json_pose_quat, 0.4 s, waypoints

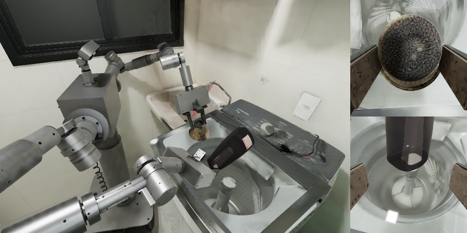R 414 -409 152, 67 42 -62, 56 -83 4, 78. L 439 -189 175, 22 -33 -92, -94 -32 -11, 57. Camera 248 -797 645, 11 82 -56, 99 -14 0
{"right": {"position": [0.414, -0.409, 0.152], "rotation": [0.111, -0.857, -0.269, -0.424], "gripper": 0.078}, "left": {"position": [0.439, -0.189, 0.175], "rotation": [0.070, 0.791, -0.577, 0.191], "gripper": 0.057}}

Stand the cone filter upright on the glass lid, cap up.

{"right": {"rotation": [0.111, -0.858, -0.268, -0.424]}, "left": {"position": [0.442, -0.189, 0.158], "rotation": [0.071, 0.788, -0.581, 0.191], "gripper": 0.049}}
